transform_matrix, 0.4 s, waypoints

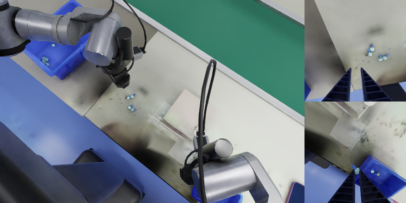R 249 -306 95, 1 2 -100, 63 -78 -2, 11. L 340 104 83, 0 -1 -100, -24 -97 1, 22. Camera 196 -163 772, 23 17 -96, 61 -79 0
right matrix: 0.777 0.630 0.005 0.249 0.630 -0.777 0.025 -0.306 0.020 -0.016 -1.000 0.095; gripper: 0.011
left matrix: 0.970 -0.242 0.005 0.340 -0.242 -0.970 -0.007 0.104 0.006 0.006 -1.000 0.083; gripper: 0.022

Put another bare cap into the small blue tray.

right matrix: 0.873 0.487 -0.001 0.227 0.487 -0.873 -0.003 -0.408 -0.003 0.002 -1.000 0.081; gripper: 0.000
left matrix: 0.996 -0.092 0.008 0.330 -0.092 -0.996 0.001 0.057 0.008 -0.002 -1.000 0.043; gripper: 0.023
